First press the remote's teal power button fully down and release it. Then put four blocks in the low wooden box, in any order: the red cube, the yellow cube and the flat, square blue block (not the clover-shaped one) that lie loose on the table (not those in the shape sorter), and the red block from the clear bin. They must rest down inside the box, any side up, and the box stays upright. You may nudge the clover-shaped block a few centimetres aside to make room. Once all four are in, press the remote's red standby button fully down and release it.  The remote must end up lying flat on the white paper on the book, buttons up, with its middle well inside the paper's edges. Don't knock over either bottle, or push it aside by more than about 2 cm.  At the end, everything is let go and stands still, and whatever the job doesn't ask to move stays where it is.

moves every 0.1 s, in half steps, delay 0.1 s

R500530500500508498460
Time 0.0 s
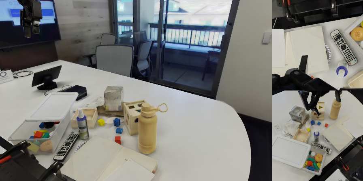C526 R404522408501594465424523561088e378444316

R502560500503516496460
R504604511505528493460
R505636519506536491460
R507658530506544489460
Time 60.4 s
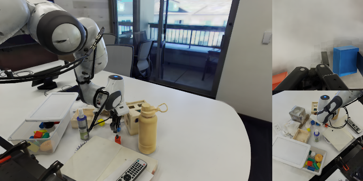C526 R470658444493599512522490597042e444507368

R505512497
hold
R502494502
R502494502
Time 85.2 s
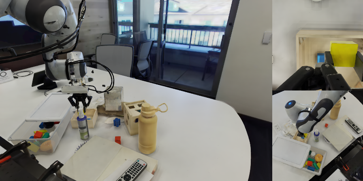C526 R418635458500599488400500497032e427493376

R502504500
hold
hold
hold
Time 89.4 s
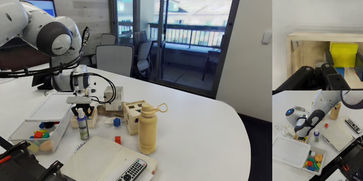C526 R418654459499598481400498496032e426510383

hold
hold
R498498500500500500514
R498498500500500500510
R498498500500498500510
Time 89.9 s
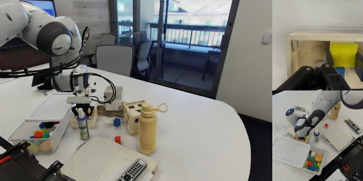C526 R418654459499598481400498496035e426510384

hold
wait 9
R497470491
R495444485
R513412474
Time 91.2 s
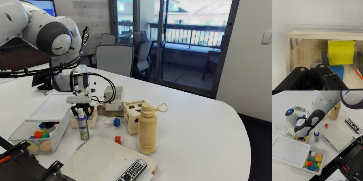C526 R418654459499598482400498496042e426510384

R537388462
R588406443502502500500
R625434425506502501500
R644464412508500501500
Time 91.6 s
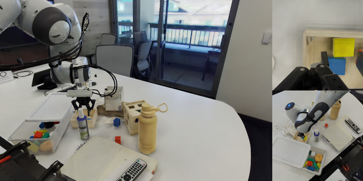C526 R421643459500599484400499495042e428501379

R646482411511500504500
R641490406514498503500
R634488402514498501500
R623486394514496499500
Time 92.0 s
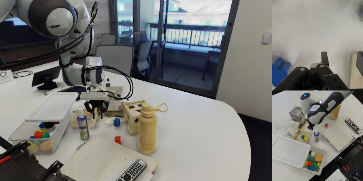C526 R447639446499599489400498497042e439494367

R616482387514496499500
R601480390513496498500
R590480396511496498500e516456432
R575478424509496497500e509464449
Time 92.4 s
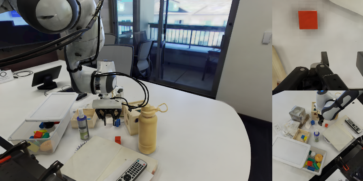C526 R465639430499600496400499497042e446490355

R566476449507496497500
R541478475
R522482490
R507488495
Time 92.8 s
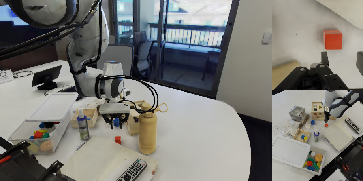C526 R474637423500600499400500497042e448488349

R501490496
R501492496
R503494494
R505498495
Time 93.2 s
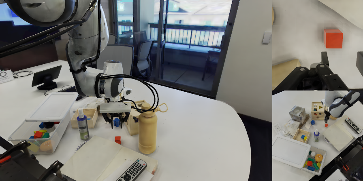C526 R474636423500600500400500496042e447487348

R503500496
hold
hold
hold
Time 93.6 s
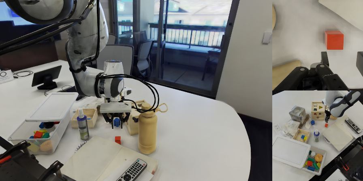C526 R475636422500600500400500496042e447486348

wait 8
R503524505500496500507
R505546507500492500507
R504568509502490502505
R506584513502488502500
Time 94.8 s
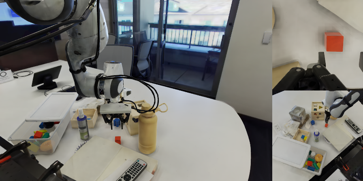C526 R475638421500600499400500494049e447487349

R510586514502492500500
R514584515502494498500
R515574517
R515564517
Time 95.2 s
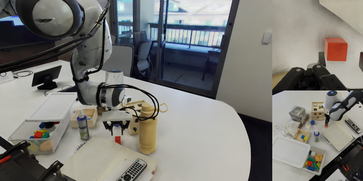C526 R474648421499600499400499491049e449494352

R504552511
R495542503
R494532501
R497522504
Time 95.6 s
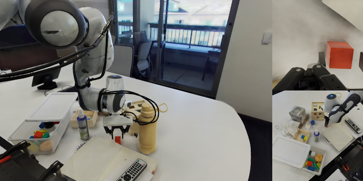C526 R474654422499600499401499490049e450499354

R501514504
R503512507
R503512505
R503512505
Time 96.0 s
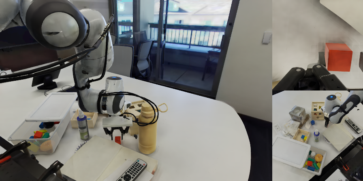C526 R474655421499600500401499489049e451500355

R501512504
R501510504
R501506504
hold
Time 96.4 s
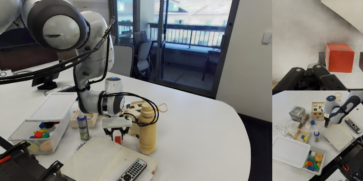C526 R474656422500600500401500490049e451501355

hold
hold
hold
R498498500
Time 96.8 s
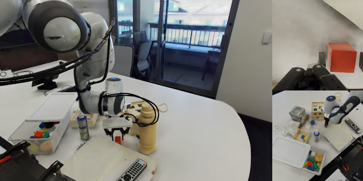C526 R474656422500600500401500490049e451502355

R496498499
R496498499
R496498499
R496498499
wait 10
R502496498500500500460
R502496498500500500460
R502498498500500500460
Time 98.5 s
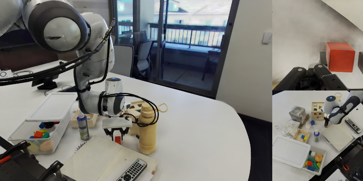C526 R474656422500600500400500490041e451502355

R500498498500500500464
R500498498500498500471
R500498498500498500471
R500498500500498500471
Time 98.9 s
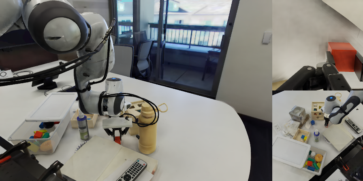C526 R474656422500600500400500490029e451501354

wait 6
R493472495
R485446491
R465420514498500500490
R447404533498502498490
R423414567497506495490
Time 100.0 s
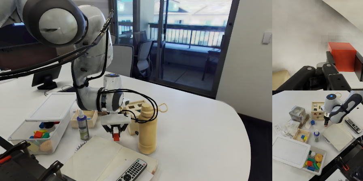C526 R472650424500600502401500489029e450497354

R404428592495510493490
R394444613494512491490
R392456627494512491490
R394466633494514489490
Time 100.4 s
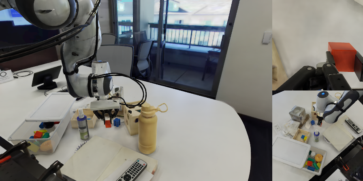C526 R458638438503600503401503489029e442489359

R402476639494514489490
R402490637494516489490
R398502636496516489490
R404514625497516491490
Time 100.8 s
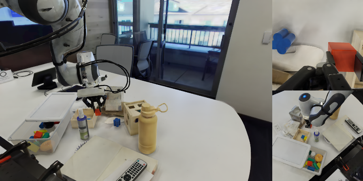C526 R443633455508600502401508491029e432488369

R410526614497514493490
R428534584497514495490
R440540562497514495490
R467538539496512497490
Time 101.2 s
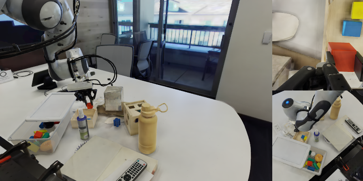C526 R427631471512599502401512493029e423493379

R487532524496510497490
R503524515496510497490
R508520512496510497490
R506516509496510499490
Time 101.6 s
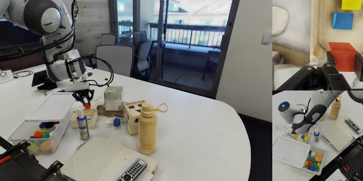C526 R422634475513599502401513495029e420496382

R503516509496508499490
R499516508498506500490e483514515
R497512508e483510513
R495508503
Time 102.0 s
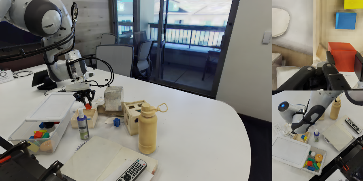C526 R423635475513599501401513497029e420497383

R497502504
hold
R504498499
R503498496
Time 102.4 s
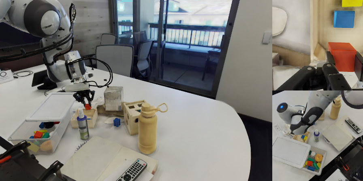C526 R422637476514599500401514498029e418498384

hold
hold
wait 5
R498498498
R498498498
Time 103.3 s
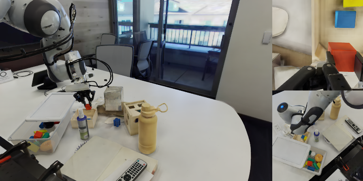C526 R423637476514599500401514498029e418498384

R500496498
R500496498
R500496498
R498496498
hold
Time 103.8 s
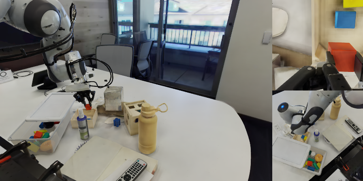C526 R423637476514599500401514499029e418498384

hold
hold
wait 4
R501518504497496504490
R501534508497492508490
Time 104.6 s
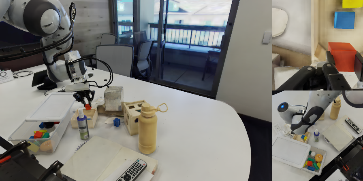C526 R422636476513599500401513498029e418498384

R502552511497494508490
R504566513497498506490
R505574517
R502576521
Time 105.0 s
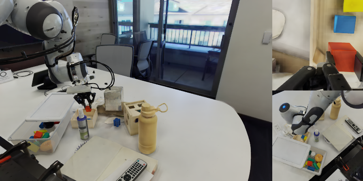C526 R423639475511599499401511495029e419500384

R504568523
R508562526
R503552519
R498544510
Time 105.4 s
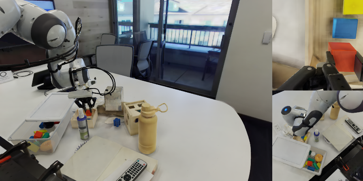C526 R422648475508600498400508496029e420507386

R499534508
R502526511501498494490
R506520511501498494490
R508516514501498492490
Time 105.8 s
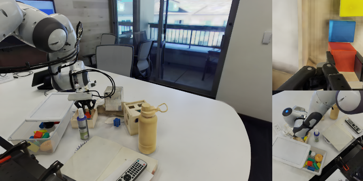C526 R421651474507600498400507496029e420509386

R510516514501498492490
R510516514501498492490
R508516514503498494490
R506514511
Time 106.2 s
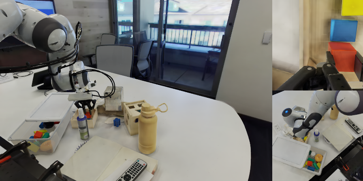C526 R421651475508600498400508495029e420510387

R505510507
R504504503
hold
hold
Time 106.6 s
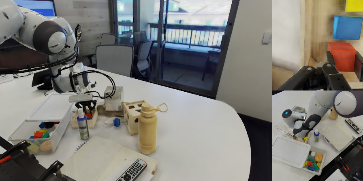C526 R422653476510600499401510494029e419512388

R498496498
R498496498
R498496498
R499496496
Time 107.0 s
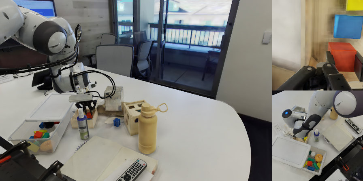C526 R422653476510599500401510495029e419512388

R499496496
R499496496
R499496496
R499496496
R499496496
R499496496
R499498496
R499498496
R498498498
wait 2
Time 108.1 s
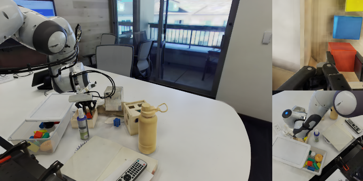C526 R422653476510600499401510495029e419512388

hold
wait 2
R500500500500500500514
R500500500500500500510
R500500500500500500510
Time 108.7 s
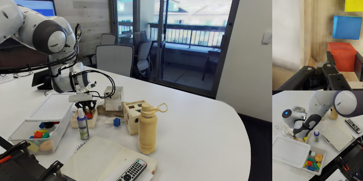C526 R422653476510599499401510495032e419511388

hold
hold
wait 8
R496472491
R491444484
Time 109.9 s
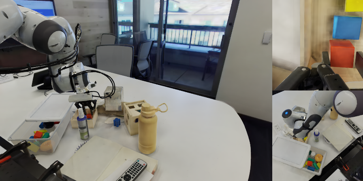C526 R422653476510599499401510495039e419510387

R482406474
R478376465502500502500
R459368438503498507500
R443370410504498511500
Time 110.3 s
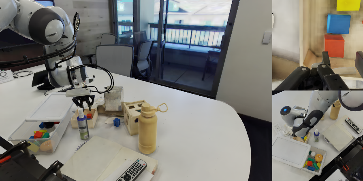C526 R419641475509600501401509495039e420501384

R424392380507498516500
R413410362509498518500
R403440350509498518500
R400462346511498518500
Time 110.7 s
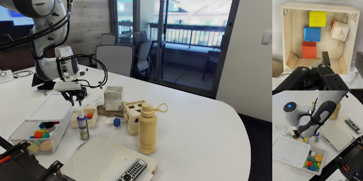C526 R408627462502600506400502493039e421483374

R398478345513498519500
R398486347513496519500
R417488367511498516500
R433486386512498512500
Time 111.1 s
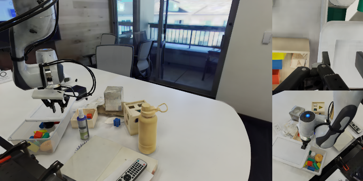C526 R390625439490599512401491490039e418473367

R442484404512500510500
R438486414513500508500
R436486440511498506500
R435486464510498502500
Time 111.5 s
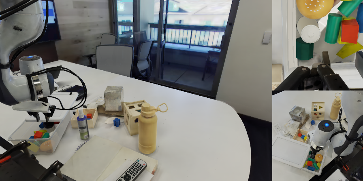C526 R381625422481597516402483489039e412468366

R458486494506498499500
R485490514505500495500e457490502
R510492524505502495500
R522496526505502495500
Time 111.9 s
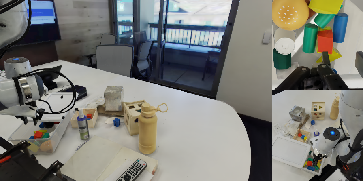C526 R371624415478596518403480488039e398466369

R518498522505498495500
R516498521505498495500
R513498519505498497500
R508500514
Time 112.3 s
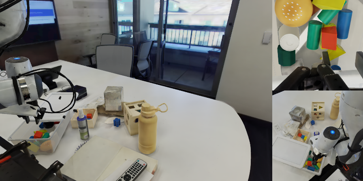C526 R372623416479596519402481489039e398466369

R503500509
R501502506
R499502504
R499502504
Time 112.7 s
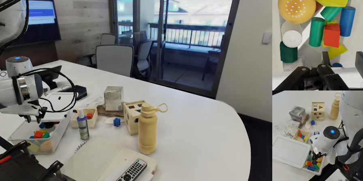C526 R373623417480596520402482488039e398466369

hold
hold
hold
hold
